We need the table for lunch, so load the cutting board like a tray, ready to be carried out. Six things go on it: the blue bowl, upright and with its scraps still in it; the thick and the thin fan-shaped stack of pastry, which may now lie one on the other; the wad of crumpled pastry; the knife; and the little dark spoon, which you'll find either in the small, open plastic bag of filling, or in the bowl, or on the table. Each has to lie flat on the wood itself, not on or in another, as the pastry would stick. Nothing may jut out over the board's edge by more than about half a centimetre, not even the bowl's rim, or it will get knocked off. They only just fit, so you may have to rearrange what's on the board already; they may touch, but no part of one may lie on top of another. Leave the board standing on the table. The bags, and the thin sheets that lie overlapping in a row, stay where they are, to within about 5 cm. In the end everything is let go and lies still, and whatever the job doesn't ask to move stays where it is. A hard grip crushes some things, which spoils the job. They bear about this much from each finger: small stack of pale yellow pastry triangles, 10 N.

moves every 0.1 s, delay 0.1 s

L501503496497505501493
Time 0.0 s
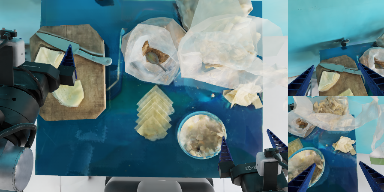C587 R555696237487558580599501515104e574633119 L445668286510559580599501487103e433662179

L501506492494510501493
L498509489491514503489e458488510
L499512486489517504492e453484513
L498514484488520506489
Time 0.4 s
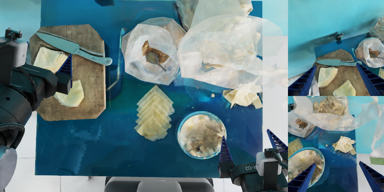C587 R555696237487558580599501515104e574633119 L447672280526570566593501463089e422658184

L499515483487521507492
L498515483488521508489
L499516483488522509492e467475519
L500517482489522510495e467472519
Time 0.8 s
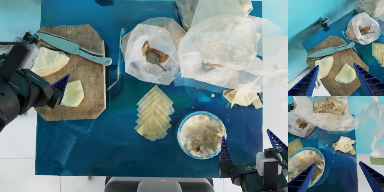C587 R555696237487558580599501515104e574633119 L447678273535582545578501438078e411651190

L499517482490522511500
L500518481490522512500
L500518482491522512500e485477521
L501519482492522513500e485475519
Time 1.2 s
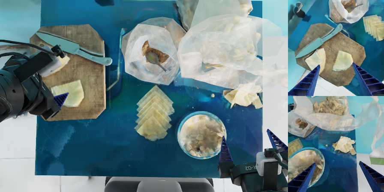C587 R555696237487558580599501515104e574633119 L448685265532592521553501416077e403643197

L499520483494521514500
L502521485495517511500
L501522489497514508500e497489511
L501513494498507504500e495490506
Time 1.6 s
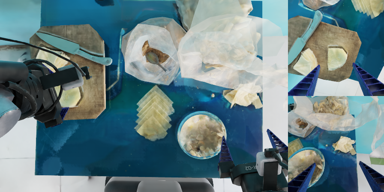C587 R555696237487558580599501515104e574633119 L448693259520598508530502404077e401637203

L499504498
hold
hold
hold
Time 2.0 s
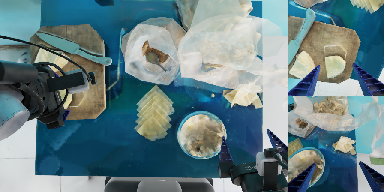C587 R555696237487558580599501515104e574633119 L448694259519598507528501404077e400636204

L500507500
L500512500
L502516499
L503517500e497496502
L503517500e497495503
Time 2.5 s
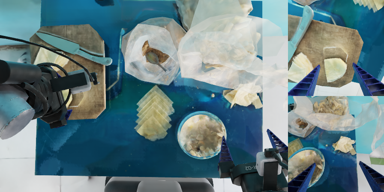C587 R555696237487558580599501515104e574633119 L449700259519598507529501404077e400636203

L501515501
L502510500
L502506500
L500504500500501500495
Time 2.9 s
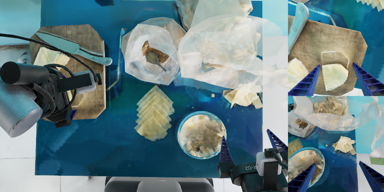C587 R555696237487558580599501515104e574633119 L450704259519598507529501404077e400636204

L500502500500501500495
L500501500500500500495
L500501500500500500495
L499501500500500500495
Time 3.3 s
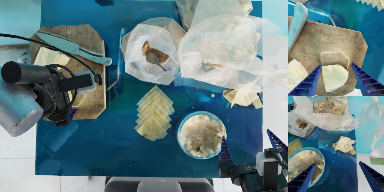C587 R555696237487558580599501515104e574633119 L450704259519598507528501404070e400636204

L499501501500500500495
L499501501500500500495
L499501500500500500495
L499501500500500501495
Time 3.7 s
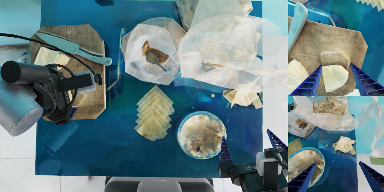C587 R555696237487558580599501515104e574633119 L450704259519598506528501404065e401636204

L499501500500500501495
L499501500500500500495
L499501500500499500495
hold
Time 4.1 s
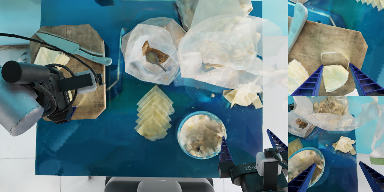C587 R555696237487558580599501515104e574633119 L450704259519598506528501404061e401636204

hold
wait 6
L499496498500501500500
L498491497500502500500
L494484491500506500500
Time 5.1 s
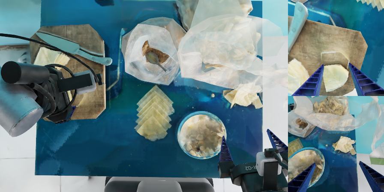C587 R555696237487558580599501515104e574633119 L449702258519598506526501403059e399635203

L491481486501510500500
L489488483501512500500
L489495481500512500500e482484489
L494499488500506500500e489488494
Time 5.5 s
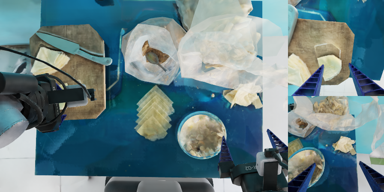C587 R555696237487558580599501515104e574633119 L445698252520598504511502401059e394631200

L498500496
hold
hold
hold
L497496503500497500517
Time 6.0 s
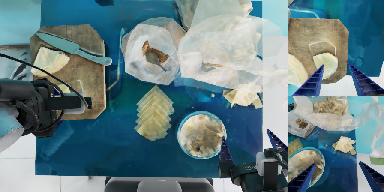C587 R555696237487558580599501515104e574633119 L445698251519598504510502401059e393629199

L495492506500493500517
L491490509499489500511
L490489512499486500500
L491494512500487500500
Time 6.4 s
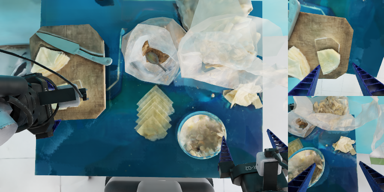C587 R555696237487558580599501515104e574633119 L442695254519598506525501403076e392628200

L494499510500490500500
L496501505500495500500e499496502
L500500502e498495502
hold
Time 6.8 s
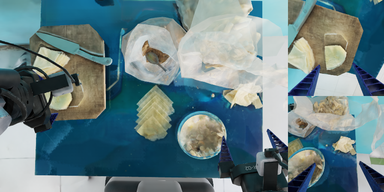C587 R555696237487558580599501515104e574633119 L440695257518598508533501406076e392627200

hold
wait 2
L501505500
L501512500
L502516500
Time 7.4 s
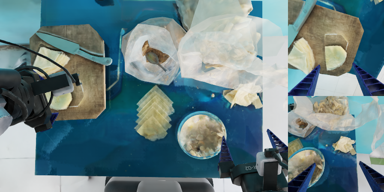C587 R555696237487558580599501515104e574633119 L440697257518598508533502406076e392628200

L503516500
L503516500
L503516500
L502512500
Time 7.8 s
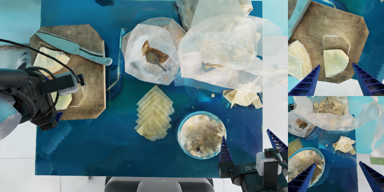C587 R555696237487558580599501515104e574633119 L442703257518598508533501406076e394630200

L502507500
L501503500500500500495
L500502499500500500495
L500501500500500500495
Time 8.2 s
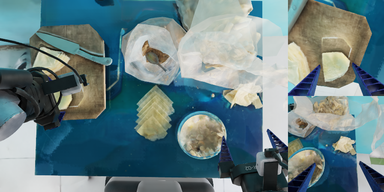C587 R555696237487558580599501515104e574633119 L442705257518598508534501406072e394631200

L500501500500500500495
L500501500500500500495
L500500500500500500495
L500500500500500500495
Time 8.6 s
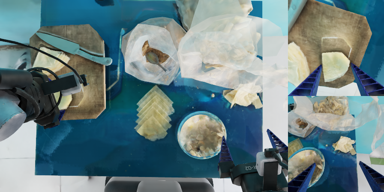C587 R555696237487558580599501515104e574633119 L442705257518598508534501406065e394631200

L500501500500500500495
L500501500500500500495
L500500500500500500495
L500500499500500500495
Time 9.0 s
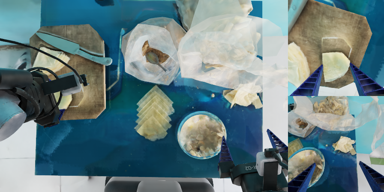C587 R555696237487558580599501515104e574633119 L442705257518598508533501406063e395631200

L500500499500500500495
L500501500500500500508
L500501500
L500500500
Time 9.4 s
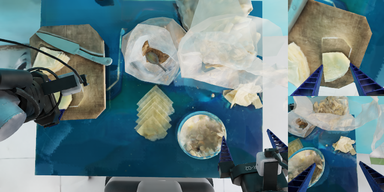C587 R555696237487558580599501515104e574633119 L442705257519598508533501406063e394631200

hold
L500494498500501500500
L501488497500502500500
L503483493500508500500
L505480489500514500500
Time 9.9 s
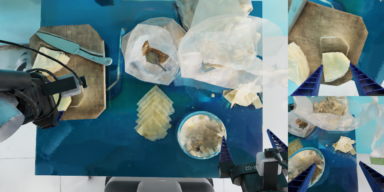C587 R555696237487558580599501515104e574633119 L443701255519598506528501404063e393630200

L506487488501516501500
L506496488501515501500
L504500491500509500500
L500499497
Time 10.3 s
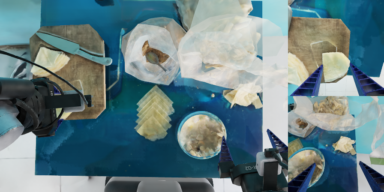C587 R555696237487558580599501515104e574633119 L445699251519598503510501400063e392628200

hold
hold
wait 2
L500505500
L500512500
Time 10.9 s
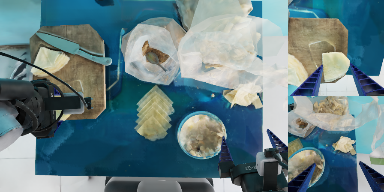C587 R555696237487558580599501515104e574633119 L445699251520598504509502400063e392628200

L500515499
L500513499
L500509499
L500507499
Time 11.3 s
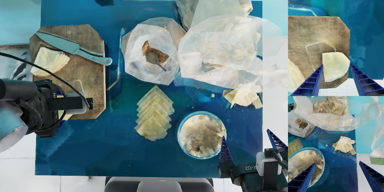C587 R555696237487558580599501515104e574633119 L445704251519598503509502400063e393630199

L500504500
hold
hold
hold
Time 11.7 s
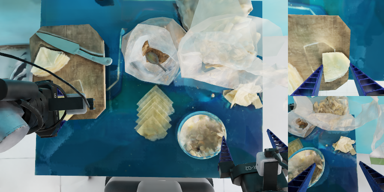C587 R555696237487558580599501515104e574633119 L445704251519598503509502400063e393630199

L500501500500499500514
L500501500500499500507
hold
hold
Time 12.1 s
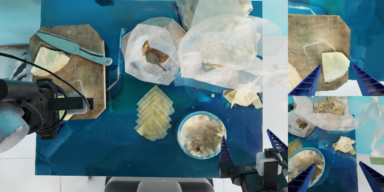C587 R555696237487558580599501515104e574633119 L445705251519598503510502400071e393630199

hold
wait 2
L499492501
L497485503500499501500
L493477513500494502500
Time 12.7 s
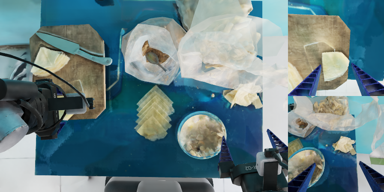C587 R555696237487558580599501515104e574633119 L444702251519598503511501401070e393629200

L491473521500489503500
L487477536499483506512
L487484545498479507512
L489490548497477506507
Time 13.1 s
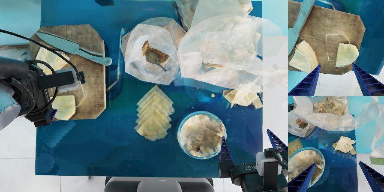C587 R555696237487558580599501515104e574633119 L439694264511599505534501406081e397626209

L488494547497477506500e526487538
L490502538497481505500e523486532
L492507529497486504500
L496506514498493502500
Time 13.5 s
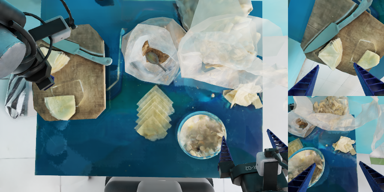C587 R555696237487558580599501515104e574633119 L435694280503600502559500419081e406623221

L499501505
hold
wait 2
L500505500500496500500
L500511499500492500500
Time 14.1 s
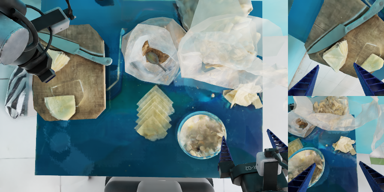C587 R555696237487558580599501515104e574633119 L435695281502600502562500421081e408623223

L500516498499495500500
L500517499
L500516499
L499515499e500500500
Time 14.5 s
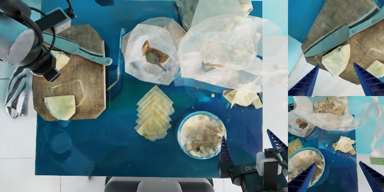C587 R555696237487558580599501515104e574633119 L435701281502600502565500424081e410625223

L500511499e499498501
L498506500
L499502500500500500494
L500500499500500500494
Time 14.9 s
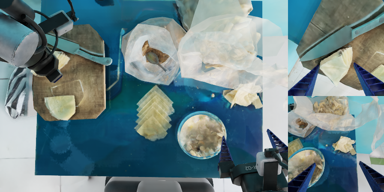C587 R555696237487558580599501515104e574633119 L435705281502600501565500424080e410625223

L500500499500500500488
L500500499500500500488
L499500499500500500488
L499500500500500500488
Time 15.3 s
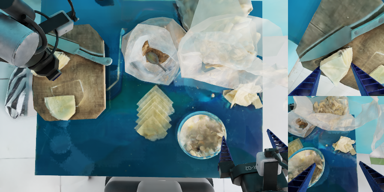C587 R555696237487558580599501515104e574633119 L435705281502600502565500424068e410625223

L500500500500500500488
L500500500500500500494
L500500500500500500494
L500500500500500500494
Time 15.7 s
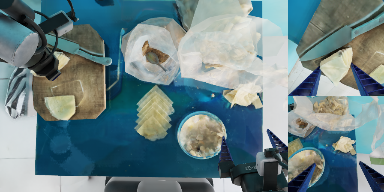C587 R555696237487558580599501515104e574633119 L435705281502600502565500424068e409625223

L500500500500500500504
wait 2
L500493500500499500500
L500487500
L501480499500492500500
L502477498500485500500
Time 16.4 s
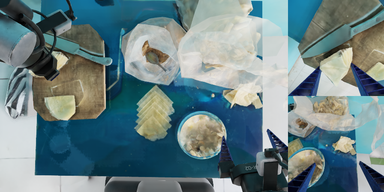C587 R555696237487558580599501515104e574633119 L435700280502600501570499429068e409624223

L503484497500479500500
L503493495500474500500
L503499493499471500500
L503500493499471500500e496498498
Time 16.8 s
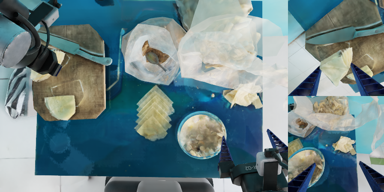C587 R555696237487558580599501515104e574633119 L436696277501600501594499465068e407623222

L503499493500471500500e494496498
L502498494500471500500
L504499492499471499500
L503500492499471499500
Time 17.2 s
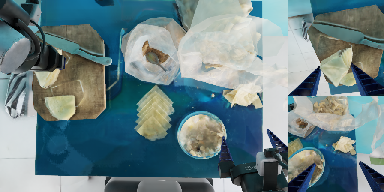C587 R555696237487558580599501515104e574633119 L436696275501600501600499505068e406624221

L504500492500471499500
L503500493500470499500e493498495
L503500493499470499500e492496495
L501500493499471500500
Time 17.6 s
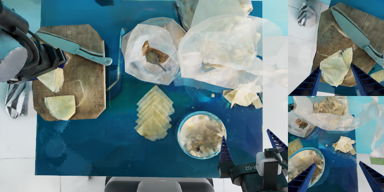C587 R555696237487558580599501515104e574633119 L438696271502600500584498554068e403625218

L503501493500472499500
L502501493500472500500
L501503495500477500500
L502506496500483499500e495499495
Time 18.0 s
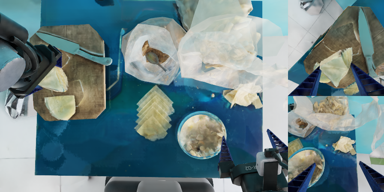C587 R555696237487558580599501515104e574633119 L439697269502600501559498581068e401626216

L502504497500491499500e495496498
hold
L501499501
hold
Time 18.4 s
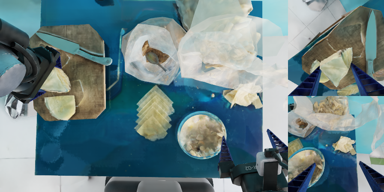C587 R555696237487558580599501515104e574633119 L439698268503600501555498584068e401626215

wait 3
L502506500500501501500
L503512499500503501500
L503514498
L500513498
L500510499
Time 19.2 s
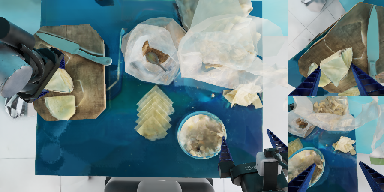C587 R555696237487558580599501515104e574633119 L440703268502600501557498582068e402627215

L500507499
L500504500e498497500
L500502499e498497500
hold
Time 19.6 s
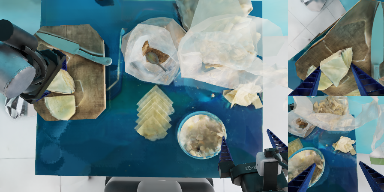C587 R555696237487558580599501515104e574633119 L440704268502600501557498582068e402627215

hold
hold
L499500500500500500514
L499500500500500500507
